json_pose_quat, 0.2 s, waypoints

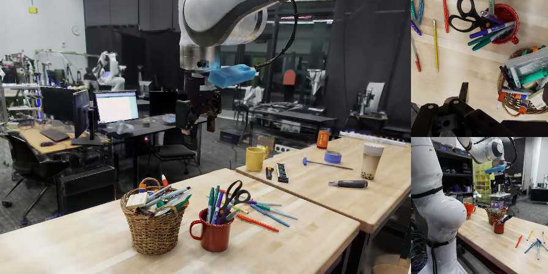R 480 64 282, 8 -15 -99, -21 96 -16, 83. Camera 38 466 428, 71 -67 -23, -68 -73 6
{"arm": {"position": [0.480, 0.064, 0.282], "rotation": [0.031, -0.108, 0.991, -0.078], "gripper": 0.083}}

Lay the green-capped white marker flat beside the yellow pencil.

{"arm": {"position": [0.481, 0.063, 0.279], "rotation": [0.021, -0.121, 0.990, -0.070], "gripper": 0.043}}
